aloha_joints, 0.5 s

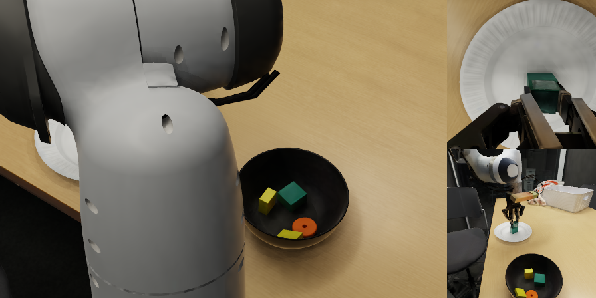R joints -4 17 9 -118 -4 136 -67, 585 51 73, -1 1 -100, -96 28 1, 33. Camera -187 2 856, 63 -13 -77, -20 -98 0
[-0.066, 0.300, 0.153, -2.067, -0.070, 2.376, -1.165, 0.38]

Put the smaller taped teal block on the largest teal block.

[-0.066, 0.295, 0.154, -2.072, -0.069, 2.376, -1.165, 0.58]
